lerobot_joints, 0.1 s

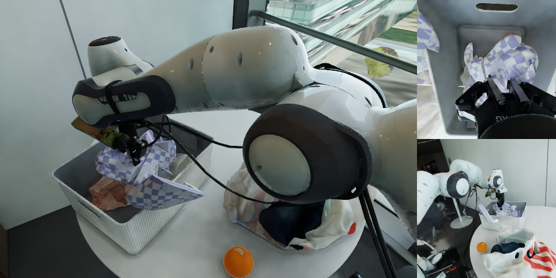R joints 22 52 8 -62 -7 115 83, 690 351 150, -1 2 -100, 81 58 0, 37. Camera 77 340 706, 72 -27 -64, -35 -94 0
{"j1.pos": 21.6, "j2.pos": 52.3, "j3.pos": 8.4, "j4.pos": -62.1, "j5.pos": -6.8, "j6.pos": 114.5, "j7.pos": 83.3, "grip.pos": 41}

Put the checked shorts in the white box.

{"j1.pos": 23.8, "j2.pos": 61.0, "j3.pos": 7.4, "j4.pos": -51.1, "j5.pos": -7.5, "j6.pos": 114.0, "j7.pos": 85.2, "grip.pos": 0}
